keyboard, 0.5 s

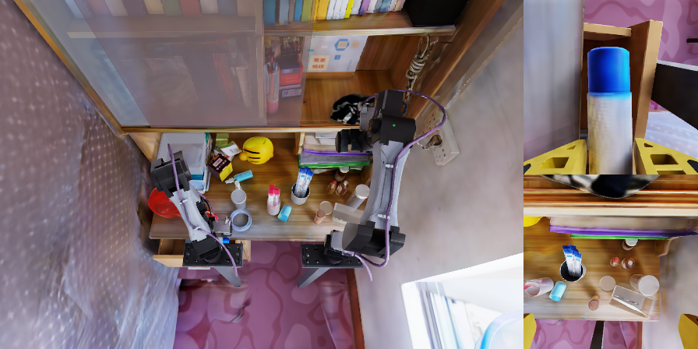R 282 688 462, 0 89 45, 100 0 0, 93. L -216 1126 287, 18 95 -25, 9 -27 -96, 27. Camera 1166, -1 89 46, 100 1 0

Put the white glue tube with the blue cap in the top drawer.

L> f1 s1 x6
